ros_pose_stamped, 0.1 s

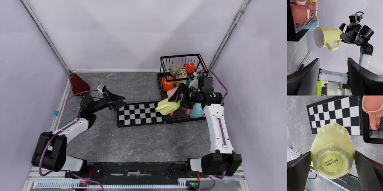R 319 -214 259, 50 52 -69, -5 -78 -62, 75. L 334 73 246, 48 -88 -2, 4 0 100, 48. Camera -94 -40 981, 53 0 -85, 0 -100 0
right_pose: {position: {x: 0.3187, y: -0.2144, z: 0.2591}, orientation: {x: -0.913, y: 0.108, z: -0.237, w: 0.313}}
right_gripper: {position: 0.0754}
left_pose: {position: {x: 0.3342, y: 0.0732, z: 0.2460}, orientation: {x: 0.689, y: 0.187, z: 0.161, w: 0.682}}
left_gripper: {position: 0.0485}

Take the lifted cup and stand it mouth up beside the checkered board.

right_pose: {position: {x: 0.3229, y: -0.1656, z: 0.2954}, orientation: {x: -0.844, y: 0.132, z: -0.252, w: 0.454}}
right_gripper: {position: 0.0545}
left_pose: {position: {x: 0.3379, y: 0.0771, z: 0.2467}, orientation: {x: 0.681, y: 0.197, z: 0.173, w: 0.684}}
left_gripper: {position: 0.0479}
